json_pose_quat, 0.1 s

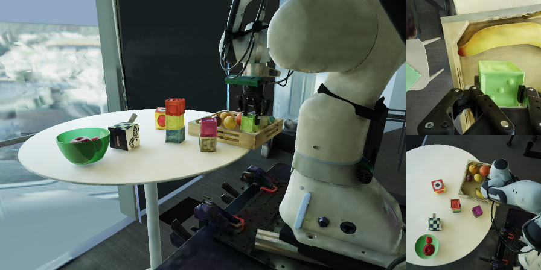R 347 -387 72, 1 1 -100, 99 -10 1, 49. Camera -82 476 325, 58 -75 -31, -79 -61 0
{"arm": {"position": [0.347, -0.387, 0.072], "rotation": [0.001, -0.742, -0.670, -0.005], "gripper": 0.049}}

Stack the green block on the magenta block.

{"arm": {"position": [0.352, -0.357, 0.151], "rotation": [0.001, -0.651, -0.759, 0.000], "gripper": 0.009}}
